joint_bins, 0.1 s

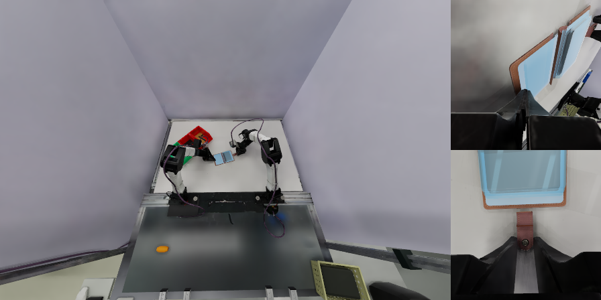R joints 18 127 93 -56 -40 -86, 367 -98 19, -20 61 -76, 97 25 -5, 20. L joints -13 111 52 -5 43 -37, 314 98 13, 17 -74 -65, 16 -63 76, 0. Camera -162 13 954, 51 -1 -86, -1 -100 0

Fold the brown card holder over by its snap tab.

133 121 128 127 136 132 52 128 128 128 128 128 128 2
